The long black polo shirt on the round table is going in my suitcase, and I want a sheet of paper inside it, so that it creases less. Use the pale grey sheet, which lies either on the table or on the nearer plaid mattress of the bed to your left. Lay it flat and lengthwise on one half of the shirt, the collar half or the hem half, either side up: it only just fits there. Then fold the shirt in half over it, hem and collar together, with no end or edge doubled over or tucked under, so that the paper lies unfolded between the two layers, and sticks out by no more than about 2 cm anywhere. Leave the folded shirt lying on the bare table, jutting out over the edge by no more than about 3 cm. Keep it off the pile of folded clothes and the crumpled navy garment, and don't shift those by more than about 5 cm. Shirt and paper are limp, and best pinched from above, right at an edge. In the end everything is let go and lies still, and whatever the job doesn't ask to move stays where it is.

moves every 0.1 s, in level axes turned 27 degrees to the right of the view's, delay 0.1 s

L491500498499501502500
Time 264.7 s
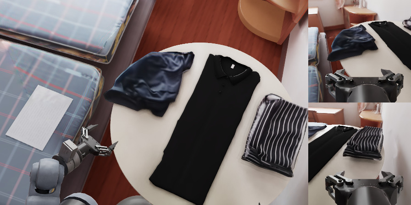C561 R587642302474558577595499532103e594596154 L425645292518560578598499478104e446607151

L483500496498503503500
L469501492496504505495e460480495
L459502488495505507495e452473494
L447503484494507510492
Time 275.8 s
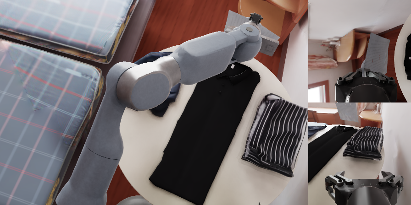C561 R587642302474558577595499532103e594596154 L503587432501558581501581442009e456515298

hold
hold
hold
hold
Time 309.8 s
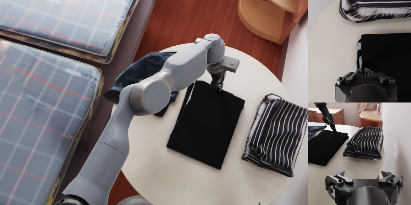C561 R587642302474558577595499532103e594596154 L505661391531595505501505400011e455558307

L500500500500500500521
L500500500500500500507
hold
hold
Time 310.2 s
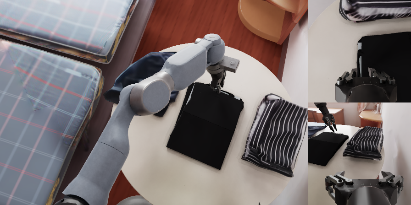C561 R587642302474558577595499532103e594596154 L505661391531595505501505400034e455558307

hold
hold
hold
hold
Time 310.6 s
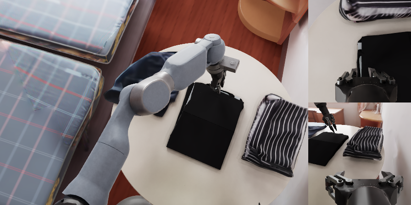C561 R587642302474558577595499532103e594596154 L505661391531595505501505400034e455558307

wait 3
L499491500
L498481500
L496467499
L494459496
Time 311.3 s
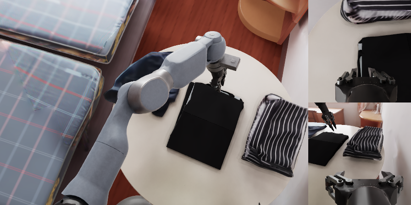C561 R587642302474558577595499532103e594596154 L504656391531595505501505400034e452553306

L487456486500500500512
L480456476500501500512e450460487
L476460468500501500521e445464482
L480462465499501499515
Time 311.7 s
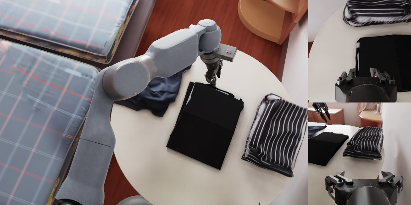C561 R587642302474558577595499532103e594596154 L496638386530595507503506400046e438539303

L483469467499502500518
L485474474500502500511
L489482481500501500510
L491488487500501500505
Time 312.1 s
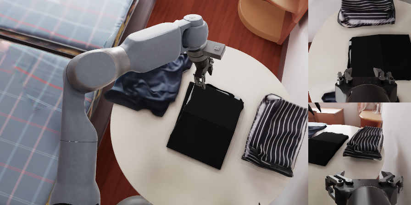C561 R587642302474558577595499532103e594596154 L489625375531595506502505400066e423528295

L496495493
L497499497
L499501498
hold
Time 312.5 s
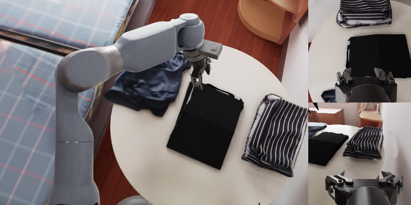C561 R587642302474558577595499532103e594596154 L487623372531595506502505400069e420525293

hold
hold
hold
hold
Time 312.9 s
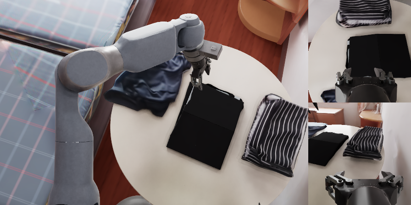C561 R587642302474558577595499532103e594596154 L487623372531595506501505400069e420525293

hold
hold
hold
hold
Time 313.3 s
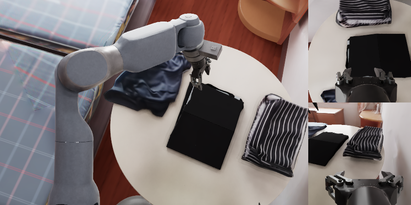C561 R587642302474558577595499532103e594596154 L487623372531595506501505400069e420525293

hold
hold
hold
hold
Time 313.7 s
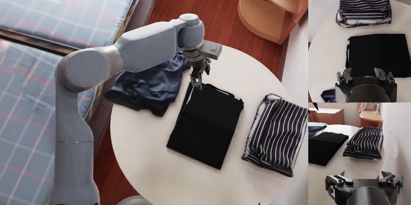C561 R587642302474558577595499532103e594596154 L487623372531595506501505400069e420525293

done
